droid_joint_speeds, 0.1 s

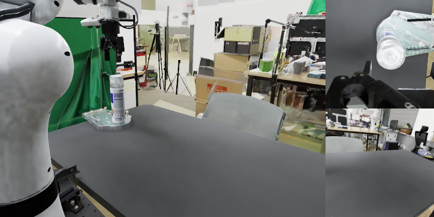R joints 23 36 32 -76 -19 106 55, 502 509 296, -1 -2 -100, 1 100 -2, 88. Camera -55 -416 436, 64 70 -31, 74 -67 0

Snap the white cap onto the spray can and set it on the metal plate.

[0.01, -0.01, -0.02, 0.00, 0.01, 0.00, -0.01, 0.00]
